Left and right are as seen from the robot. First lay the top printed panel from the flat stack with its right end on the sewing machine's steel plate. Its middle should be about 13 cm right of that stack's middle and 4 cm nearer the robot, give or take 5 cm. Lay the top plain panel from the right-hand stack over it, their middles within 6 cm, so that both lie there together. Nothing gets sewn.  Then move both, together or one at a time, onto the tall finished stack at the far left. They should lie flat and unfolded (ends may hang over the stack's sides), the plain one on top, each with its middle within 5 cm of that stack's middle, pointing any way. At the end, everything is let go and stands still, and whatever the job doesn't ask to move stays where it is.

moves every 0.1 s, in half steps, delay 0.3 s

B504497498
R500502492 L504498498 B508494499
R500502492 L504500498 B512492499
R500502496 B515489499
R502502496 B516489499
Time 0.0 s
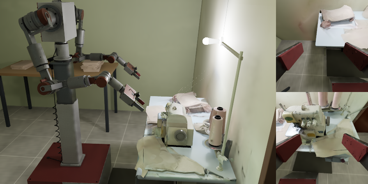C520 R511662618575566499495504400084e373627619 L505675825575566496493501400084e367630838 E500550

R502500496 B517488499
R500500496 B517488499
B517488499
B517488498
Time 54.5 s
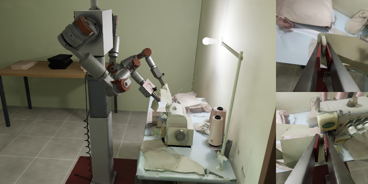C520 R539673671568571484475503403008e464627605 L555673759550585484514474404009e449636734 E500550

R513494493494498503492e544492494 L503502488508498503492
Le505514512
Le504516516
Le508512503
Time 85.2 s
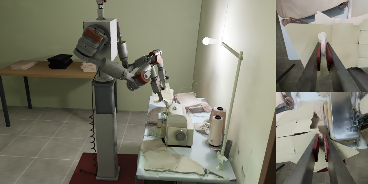C520 R546682700533594494482500402009e495627629 L558682772520598497487500401009e480649805 E500550

B508519507
B508519507
B508519507
B507519508
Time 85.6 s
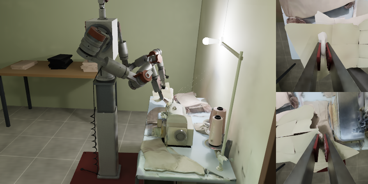C520 R548682707533594495483500401009e498627635 L559682779520598498488500401009e480649811 E500550

B507519508
B507519507
B508518507
B508518507
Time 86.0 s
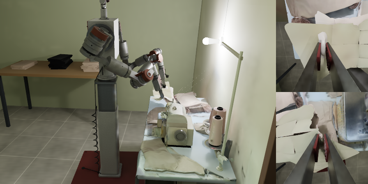C520 R549682713534594495484500401009e500627640 L559682785520598498489500401009e481649816 E500550

B508518507
B508519508
B508519508
B507519508
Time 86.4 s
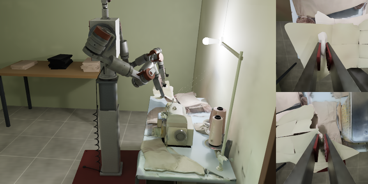C520 R551682719534594496486500401009e503627646 L560682791520598498491500400009e481649821 E500550

B507519507
B507519507
B508519507
B508519507
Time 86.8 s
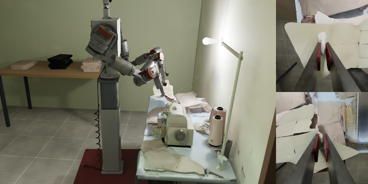C520 R552682725534594496487500401009e505627651 L560682797520598498492500400009e481649826 E500550

B508519508
B508519508
B508519507
B508519507
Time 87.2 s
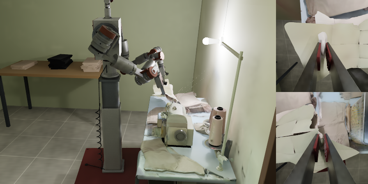C520 R554682731534594496488500401009e507627657 L561682804520598499493500400009e481649831 E500550

B507519507
B507519507
B507519508
B508519508
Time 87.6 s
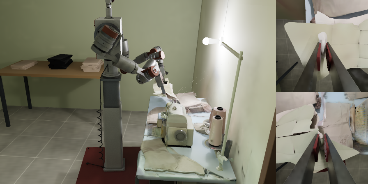C520 R555682737534594497490500401009e510627662 L561682810520598499495500400009e481649837 E500550

B508518508
B508518507
B508518507
B508519507
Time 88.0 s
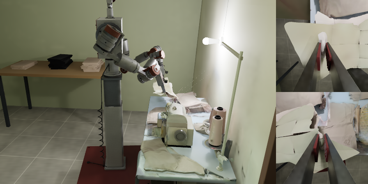C520 R556682743534594497491500400009e512627668 L561682816520598499496500400009e480649842 E500550

B508519507
B508519508
B506514506
B504509504
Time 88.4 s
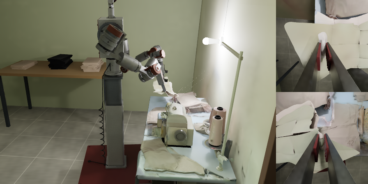C520 R557682749534594498492500400009e514627673 L561682822520598499497500400009e480649847 E500550

B503505502
hold
hold
hold
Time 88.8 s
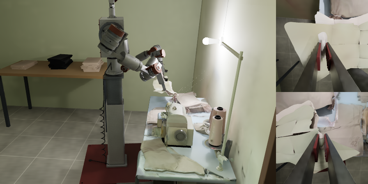C520 R558682754534594498493500400009e515627678 L561682827520598500498500400009e480649851 E500550

hold
R512502497 L510500497
R522502494500498498492 L522502494
R545502485 L545504485
R568504477502500496492 L564502478500500496492
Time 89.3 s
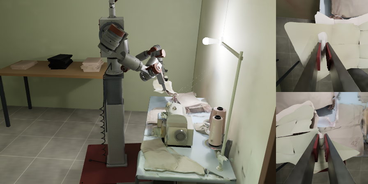C520 R558682755534594498494500400009e516627678 L561682827520598500498500400008e481649851 E500550

R586504472502500494492e522498477 L582500472500498494492
R598504469e523492480 L593504466500498496492
R603504467502498496492 L599502467500498494492
R603504467502498494492 L599502467
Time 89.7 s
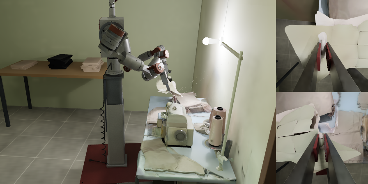C520 R569682752536593500496502400009e520626675 L572683825521598500499500400008e488647848 E500550

R605506463 L599502467500500496492
R603502467502500496492 L599500465500498494492
R594510471502498494492 L590510470e555464460
R586520472e512482505 L582518474500500496492
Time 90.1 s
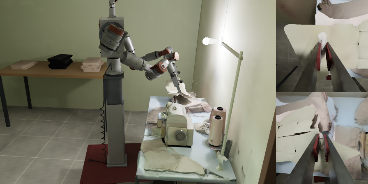C520 R591684745539592501497502400009e526623671 L593684818524597500501500400008e502640841 E500550

R564538480500500496492e501486518 L562536478
R545554491 L545556489500500498492
R526566494 L526564496
R516570497 L514568501
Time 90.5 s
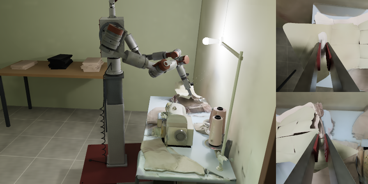C520 R611687738542591502498504400009e531618671 L611688811527596501501500400008e514633834 E500550

R508560501 L508560503
R504548500 L506548504
R502534500 L502536504
R500522500 L500524502
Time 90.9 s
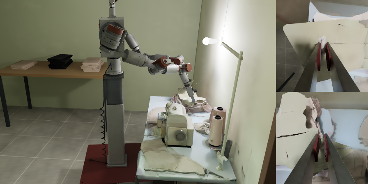C520 R617702736543590502497504400009e530615677 L617702811528596501501501400008e517631831 E500550

R500518498e496510504 L500518502e501510512
R500510500 L500512502e501504514
R500506500 L500506502
R500504500 L500504502
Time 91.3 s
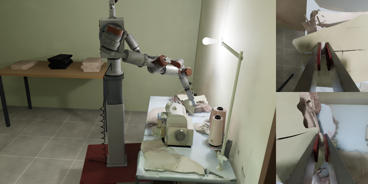C520 R618708736543590502498504400009e529614680 L617709811528596501502500400008e517632831 E500550

hold
hold
hold
hold
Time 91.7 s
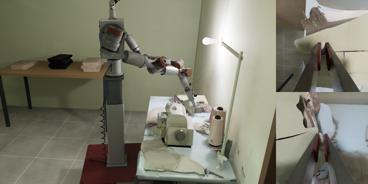C520 R618709736543590502498503400009e528615681 L617710811528596501502500400008e517632832 E500550

R500502500500500500518 L500502500500500500519
R500502500500500500518 L500500500500500500519
R500500500500500500507 L500500500500500500508
hold
hold
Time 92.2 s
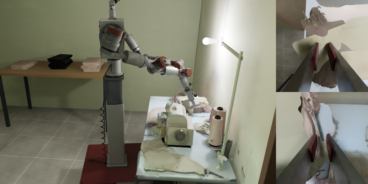C520 R618709736543590502498503400022e528615681 L617710812528596501502500400022e517632832 E500550

hold
R498492500 L498492500
R496482500 L496482500
R486464493 L486462501
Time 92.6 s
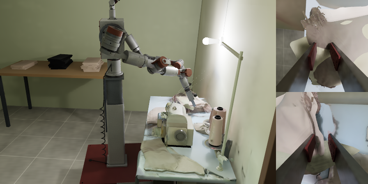C520 R618709736543590502498503400025e528615680 L617710812528596501502500400026e517633833 E500550

R479448489 L476446502
R461434477 L457432507
R446422474 L441420510
R438430470 L433428513
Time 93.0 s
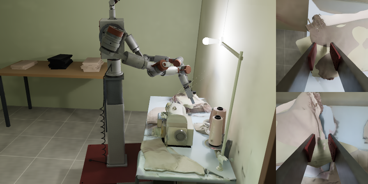C520 R615702737543590503498504400025e528620675 L616703812528596501501500400026e516634834 E500550

R438438470 L431436513
R455458477e484528477 L449456509
R473474486e487516487 L470476506
R486488495 L486488503
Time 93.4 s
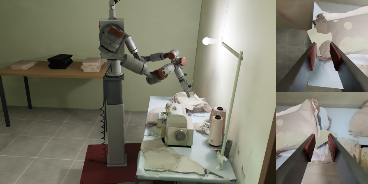C520 R603686732543590503499504400025e526629663 L604686814528596501501500400026e509638839 E500550

R496498498 L496498502
hold
hold
hold
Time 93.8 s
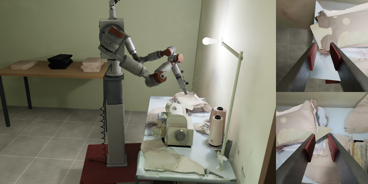C520 R598681730543590503498504400025e525632660 L598681815528596501501500400026e506641841 E500550

hold
hold
hold
hold
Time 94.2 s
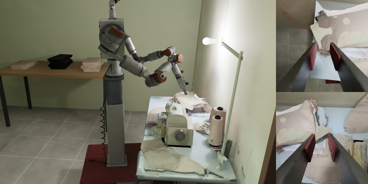C520 R598681730543590503498504400025e524633660 L598681815528596501501500400026e506641841 E500550

hold
hold
hold
hold
